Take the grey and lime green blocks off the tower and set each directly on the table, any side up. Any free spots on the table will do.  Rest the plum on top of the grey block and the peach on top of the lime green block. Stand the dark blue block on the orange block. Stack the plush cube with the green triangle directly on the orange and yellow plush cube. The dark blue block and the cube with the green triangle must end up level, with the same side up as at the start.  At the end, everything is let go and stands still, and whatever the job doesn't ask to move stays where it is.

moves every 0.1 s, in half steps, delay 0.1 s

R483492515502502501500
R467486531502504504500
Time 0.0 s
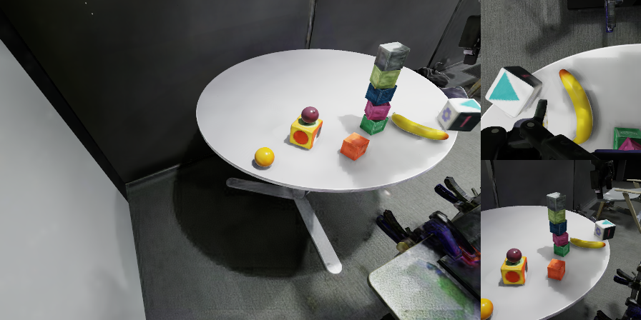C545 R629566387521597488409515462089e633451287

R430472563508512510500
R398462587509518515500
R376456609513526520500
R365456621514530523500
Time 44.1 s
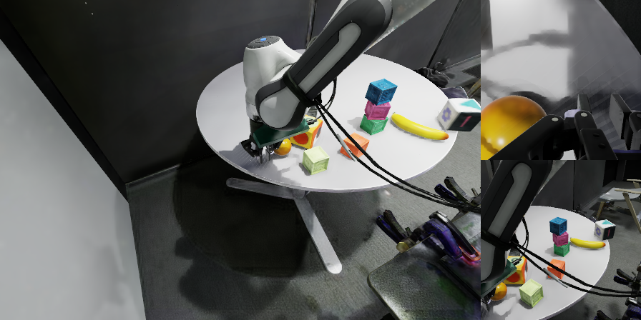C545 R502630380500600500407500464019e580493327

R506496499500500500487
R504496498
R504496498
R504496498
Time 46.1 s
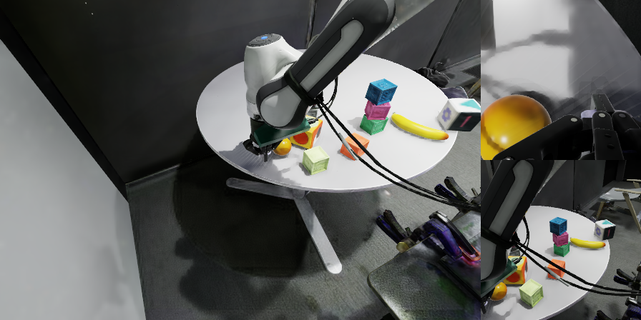C545 R502628380499600500407500464001e581490326

R512410503497526498500
R526422507495554497540
R538438512494576499540
R544460513494590499540
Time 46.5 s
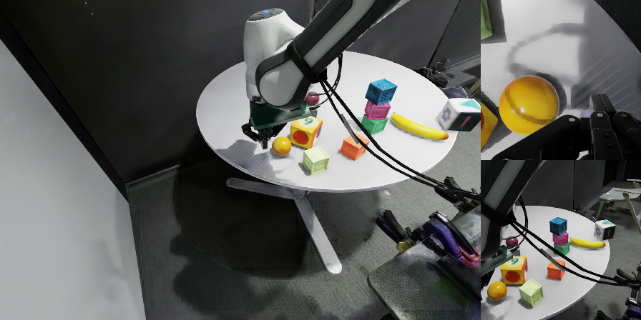C545 R504616384499600501401499485013e583485324

R544474513495596497540
R542482512495596497540
R538484512495598497540
R536486513494586499540
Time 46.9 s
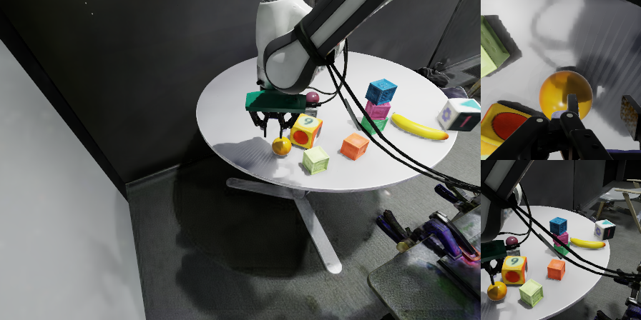C545 R511612389499600502406499533052e585481322

R536488513494576499537
R524492503494550499527
R511496493494528499517
R498498485494514499508
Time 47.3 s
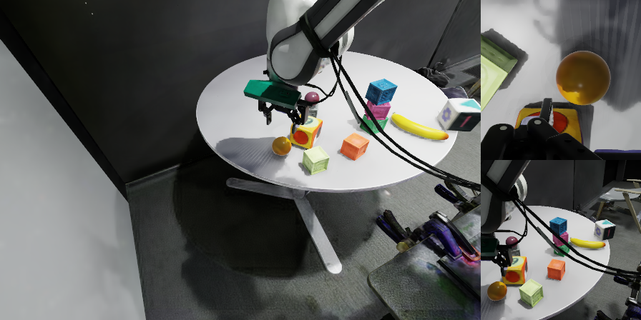C545 R517611393499600502419499559089e586480321

R493498481496508500500
R493498481496504500500
R492498483
R494498487
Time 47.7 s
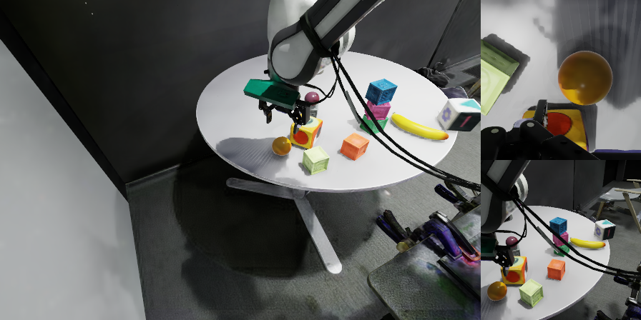C545 R516611392499600501421499561089e586480321

R497498493
hold
hold
hold
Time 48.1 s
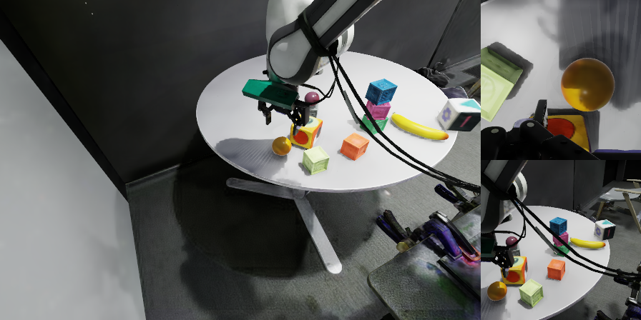C545 R516611391500600500421500562089e585479320

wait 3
R499520502
R501542503
R501568503
R501592506
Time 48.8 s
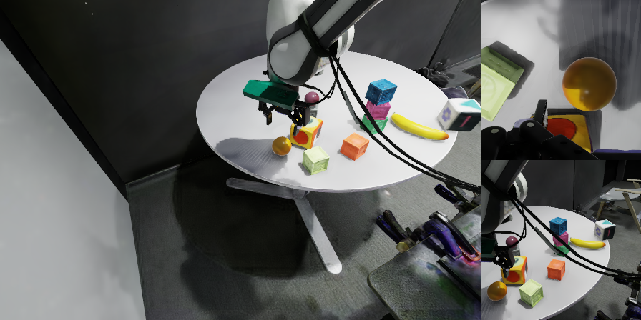C545 R517612390500600499421501562089e585480321

R496598510
R493594512
R489576514
R485558517
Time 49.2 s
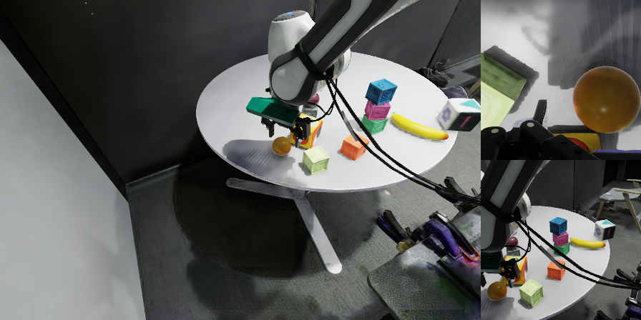C545 R519625389502600498422502562089e582485323

R483538515
R483524515
R484518514
R485516512
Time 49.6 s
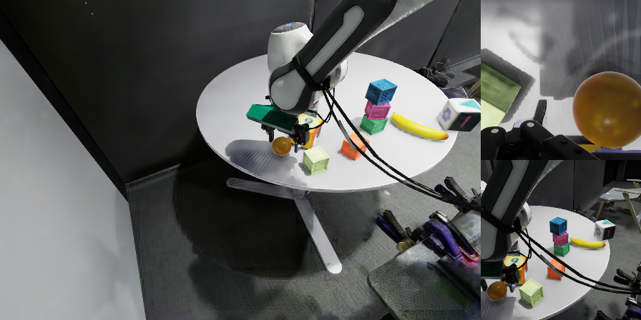C545 R518628390502600499422502562089e580488324

R486516510502498504460
R489516510501498503460
R491514506501498503460
R495508504499498502460
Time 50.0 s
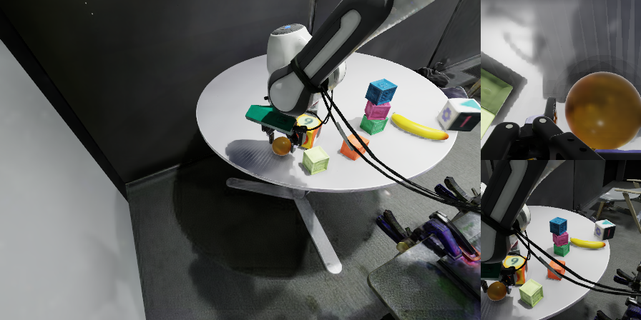C545 R517629391501600500422501562070e580489325

R497502501499498502460
R501502498499500502460
R501502498500500500460
R501500498500500500460
